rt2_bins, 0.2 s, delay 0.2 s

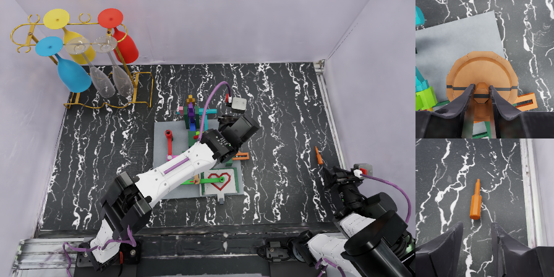R 257 -461 61, 97 5 -25, 6 -100 3, 34. L 377 -95 116, 69 -15 -70, -20 -98 1, 16. Camera 73 -3 839, 37 -2 -93, -2 -100 1

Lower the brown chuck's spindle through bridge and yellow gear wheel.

0 128 128 128 128 128 128 159 128 128 128 128 128 128 153
